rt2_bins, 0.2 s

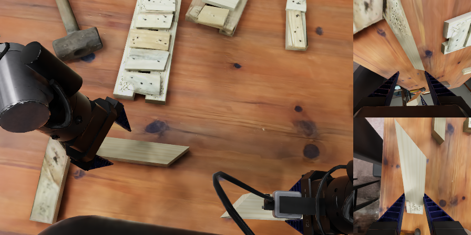R 239 -235 117, -1 37 -93, 99 10 3, 45. L 319 112 113, 0 -34 -94, 94 -33 12, 74. Camera 141 -32 863, 32 4 -95, 13 -99 0

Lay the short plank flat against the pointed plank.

0 128 138 131 144 139 107 255 125 121 132 108 120 111 69
